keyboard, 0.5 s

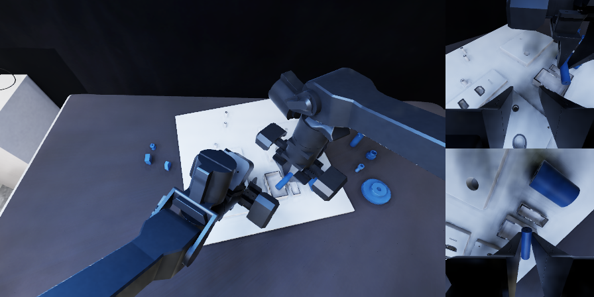R 131 474 218, -6 100 -6, 67 0 -75, 11. L 34 463 212, 49 59 63, 79 -1 -61, 35. Camera 538, -3 85 53, 100 4 0

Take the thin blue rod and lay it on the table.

R> x6 L> d34 s34 i2 e8 l2 x1
